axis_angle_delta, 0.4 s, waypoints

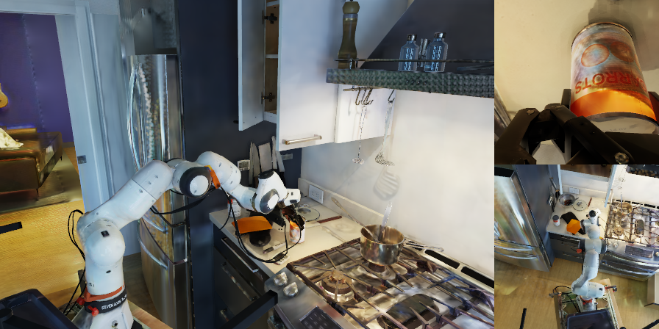R 828 -241 82, 50 -20 -84, 36 93 0, 74. Camera -476 -932 842, 76 58 -30, 60 -80 0

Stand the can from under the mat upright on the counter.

position: 0.2 -0.1 -0.5; rotation: -0.13 -0.99 -0.01 0.7; gripper: 3.4
